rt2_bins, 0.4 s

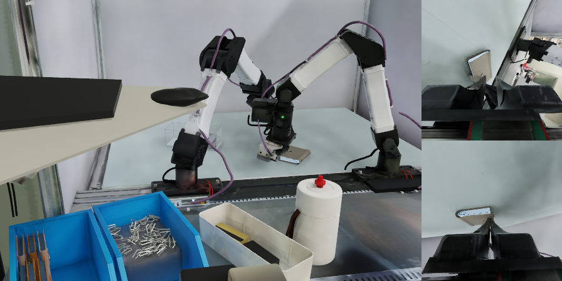R 185 -36 32, 32 -7 -94, 61 78 15, 0. L 220 -72 65, -36 -71 -60, -45 -43 78, 22. Camera -1033 393 534, 93 -14 -35, -15 -99 0

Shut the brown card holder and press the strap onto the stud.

0 133 129 142 131 115 128 255 124 113 147 104 134 122 186
